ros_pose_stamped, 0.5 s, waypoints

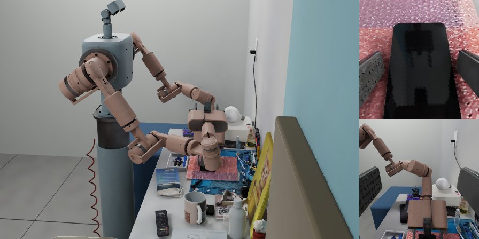R 460 -209 326, -8 99 8, 100 8 -3, 81. L 471 -103 23, 1 -71 -71, -100 -1 -1, 81. Camera 515 -1840 866, -10 93 -34, 99 10 0
right_pose: {position: {x: 0.4598, y: -0.2093, z: 0.3264}, orientation: {x: -0.468, y: -0.490, z: -0.492, w: 0.547}}
right_gripper: {position: 0.0815}
left_pose: {position: {x: 0.4707, y: -0.1025, z: 0.0229}, orientation: {x: 0.655, y: -0.652, z: 0.273, w: 0.267}}
left_gripper: {position: 0.0815}

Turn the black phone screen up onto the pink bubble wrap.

right_pose: {position: {x: 0.4598, y: -0.2093, z: 0.3264}, orientation: {x: -0.467, y: -0.486, z: -0.492, w: 0.550}}
right_gripper: {position: 0.0820}
left_pose: {position: {x: 0.4693, y: -0.1021, z: 0.0472}, orientation: {x: 0.653, y: -0.653, z: 0.273, w: 0.268}}
left_gripper: {position: 0.0820}
